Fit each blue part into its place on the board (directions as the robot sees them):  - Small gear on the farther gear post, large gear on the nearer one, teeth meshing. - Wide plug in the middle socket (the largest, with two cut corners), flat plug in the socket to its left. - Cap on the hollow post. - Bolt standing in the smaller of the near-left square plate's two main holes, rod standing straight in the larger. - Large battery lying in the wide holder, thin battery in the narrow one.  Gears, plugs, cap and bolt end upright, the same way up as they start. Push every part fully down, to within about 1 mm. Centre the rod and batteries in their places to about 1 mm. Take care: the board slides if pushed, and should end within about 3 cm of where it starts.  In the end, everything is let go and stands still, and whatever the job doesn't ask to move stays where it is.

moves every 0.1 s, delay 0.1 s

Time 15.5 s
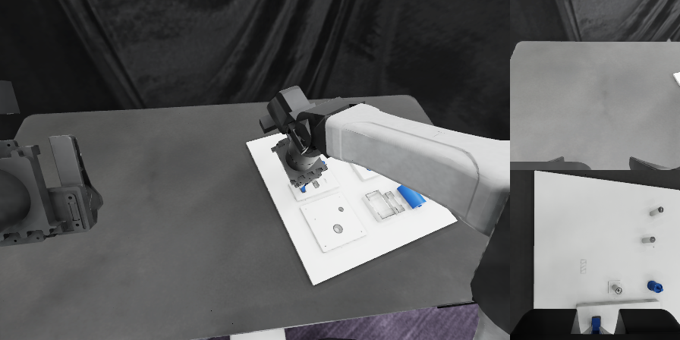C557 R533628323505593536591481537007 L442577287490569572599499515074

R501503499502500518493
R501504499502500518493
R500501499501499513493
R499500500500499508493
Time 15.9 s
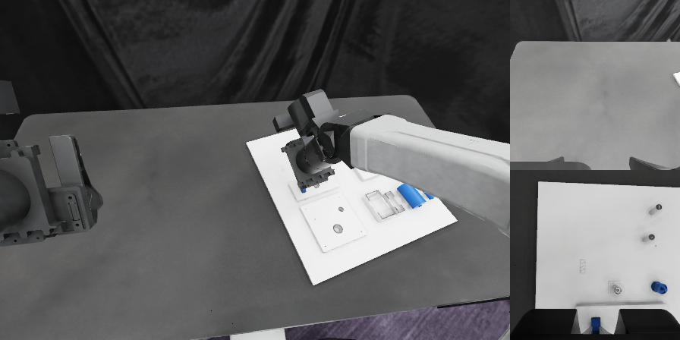C557 R533629323491592539593494536007 L442577287490569572599499515074

R499500499499499504493
R499500499500499503493
R499500499500500503493
R499500499500500503517
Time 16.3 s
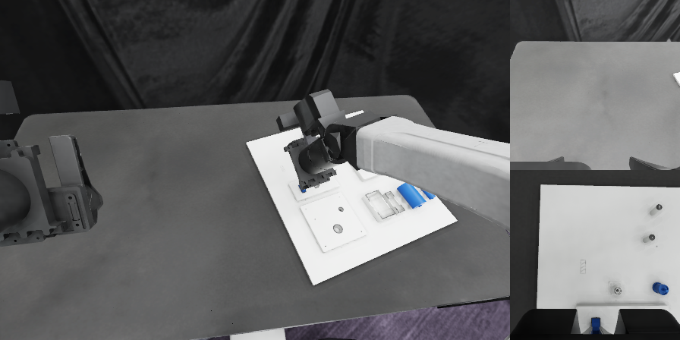C557 R533629323488591539593497536007 L442577287490569572599499515074

R499500499500500503517
R499500499499500502516
R502498500
R503496502
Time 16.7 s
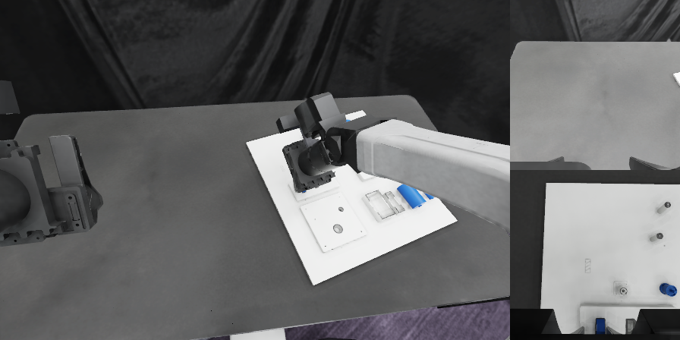C557 R532630322485591538593500537024 L442577287490569572599499515074

R504496502
R504496502
R504496502
R504485502
R503473502
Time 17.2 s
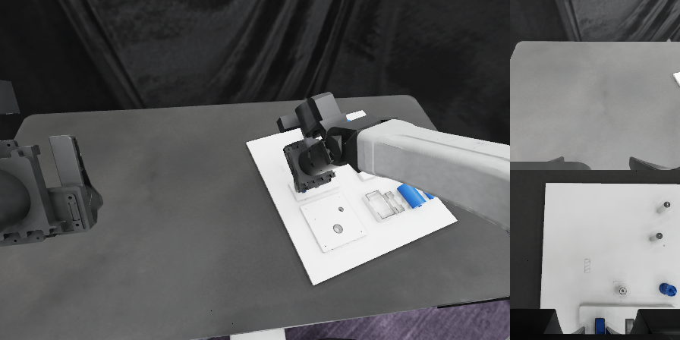C557 R532630323485591538593500537024 L442577287490569572599499515074

R502466500
R502464497
R512467500500500499500
R521468506502500500500
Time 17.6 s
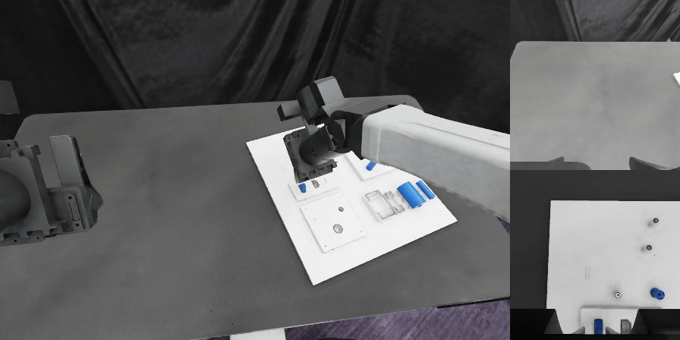C557 R532624325484591539593500537024 L442577287490569572599499515074

R537474521505499501500
R548480533508498502500
R554484543510497503500
R554486551513495504500
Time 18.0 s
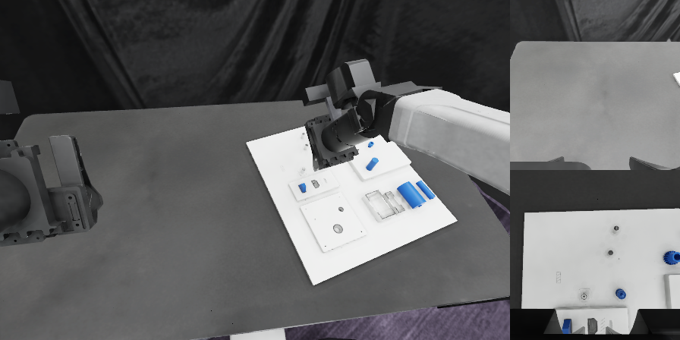C557 R545620332486590541595500533024 L442577287490569572599499515074

R551487560515493505500
R548493564516492505500
R548499562514491504500
R548502559513491504500
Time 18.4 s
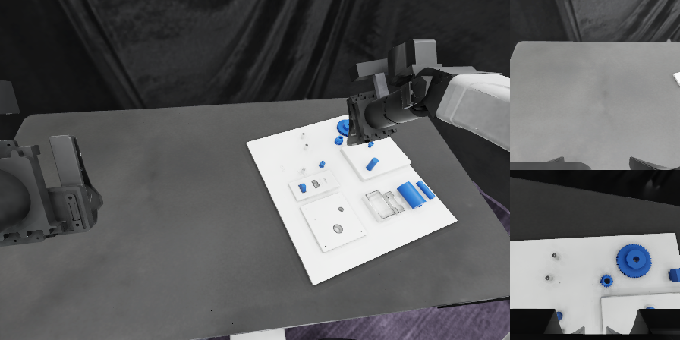C557 R563616346483584551595500531024 L442577287490569572599499515074

R547499558514491504500
R546497557514491504500
R536502548512492503500
R527508539510493502500
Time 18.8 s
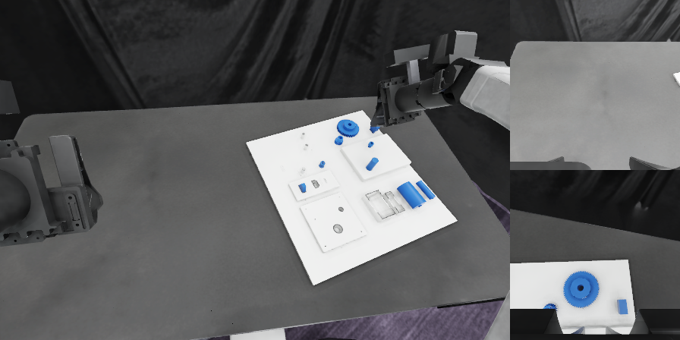C557 R585616366478576562594500533024 L442577287490569572599499515074

R509517521506493502500
R498523511503493501500
R492520506502494500500
R493517505502496500500
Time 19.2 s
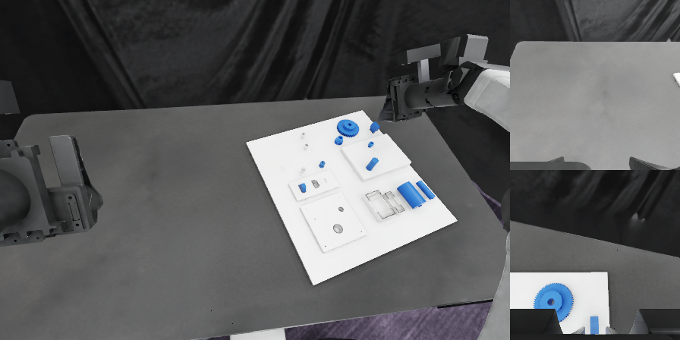C557 R591620373475572565593501536024 L442577287490569572599499515074

R494516502501497500500
R494515501500497500500
R494514500
R494513500
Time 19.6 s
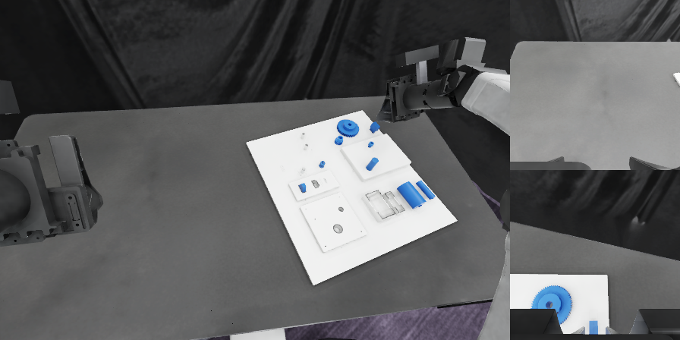C557 R591621374474571566593500537024 L442577287490569572599499515074

R494513500
R494514500
R495513499
R496510498
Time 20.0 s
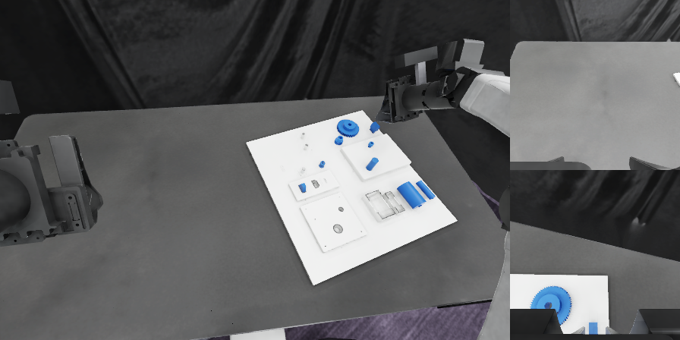C557 R591622374474570566593500538024 L442577287490569572599499515074

R498505499
hold
R500497502
R500497501
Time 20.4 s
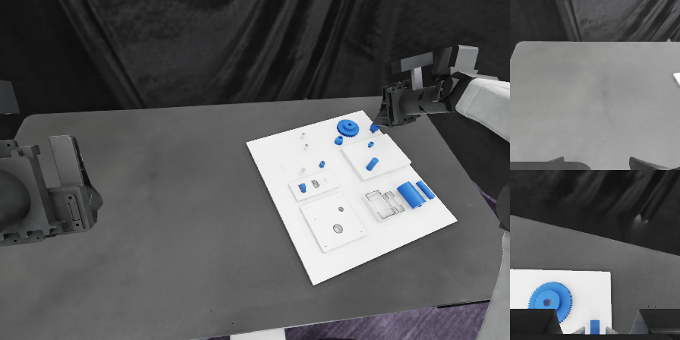C557 R590625373473571565592500538024 L442577287490569572599499515074

R499497501
R500498501
R500497501
R500498501
R500498500
R500498501
R500498501
R499504501
R499511501
R499514501
R499518499
R498517497
